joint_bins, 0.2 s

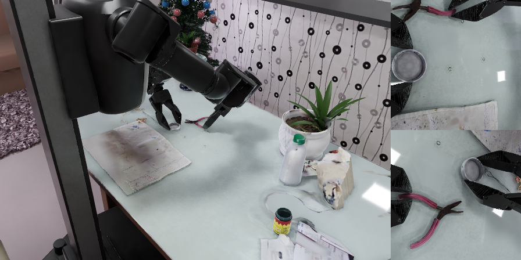R joints -54 -10 75 -47 0 -10 71, 407 48 15, -33 47 -82, 82 57 -1, 9. L joints 8 47 -24 -108 -1 14 -54, 294 126 12, 5 -70 -71, -100 -8 0, 48. Camera -358 -986 803, 48 70 -53, 82 -57 0

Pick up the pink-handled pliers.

128 128 128 128 128 127 128 0 128 128 128 128 128 128 128 110
